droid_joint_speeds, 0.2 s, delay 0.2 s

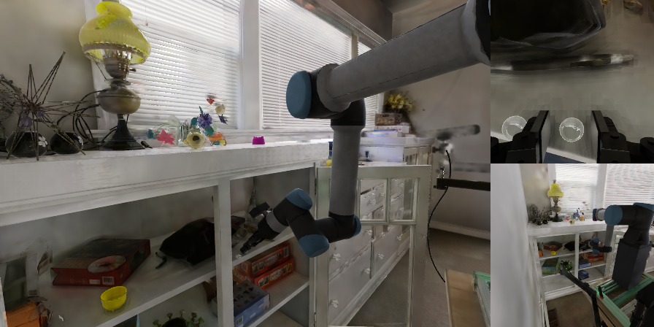R joints -207 6 81 -217 -68 -24, 699 -105 23, 70 6 -71, 9 -100 0, 31. Camera 193 554 421, 61 -79 -11, -79 -61 -2

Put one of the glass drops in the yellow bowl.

[0.01, 0.01, -0.01, -0.01, 0.00, 0.01, 0.64]
